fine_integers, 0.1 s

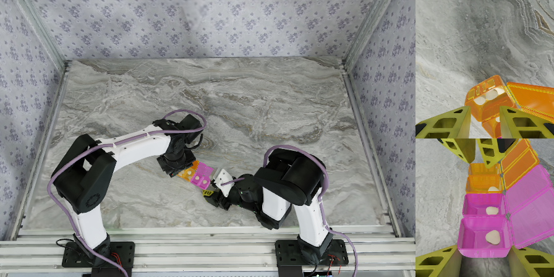R 206 -14 11, 45 79 -42, 87 -50 0, 38. L 253 80 41, 6 -3 -100, 50 -87 6, 21. Camera -164 -15 963, 50 0 -87, -1 -100 -1
20569,-1365,1144,-19666,-11345,-12583,3766,25330,7995,4130,29889,8000,816,2142

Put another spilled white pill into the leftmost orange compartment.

20553,-1383,1145,-19665,-11338,-12581,0,25330,7995,4130,29889,8000,816,2115
